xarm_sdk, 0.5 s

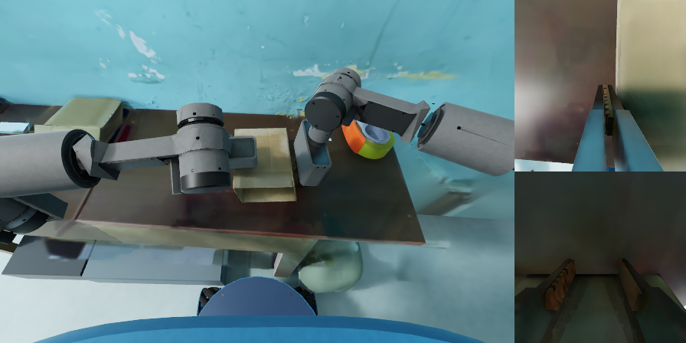R 473 -117 15, -1 10 -99, -100 -4 1, 44. L 473 66 76, 39 -2 -92, 4 -100 4, 0. Base. Head 0 57. Camera 148 0 546, 54 0 -84, 0 -100 0
right.set_servo_cartesian([473.0, -117.4, 14.7, 179.5, 5.9, -88.0])
right.set_gripper_position(544)
left.set_servo_cartesian([472.6, 65.9, 75.7, 177.8, -23.1, 3.2])
left.set_gripper_position(0)
base.move(0.0, 0.0, 0.0)
head.move(0.0, 57.2)

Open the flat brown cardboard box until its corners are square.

right.set_servo_cartesian([473.2, -118.0, 15.4, 179.7, 8.1, -87.8])
right.set_gripper_position(539)
left.set_servo_cartesian([472.1, 60.1, 75.9, 177.8, -23.3, 3.1])
base.move(0.0, 0.1, 0.0)
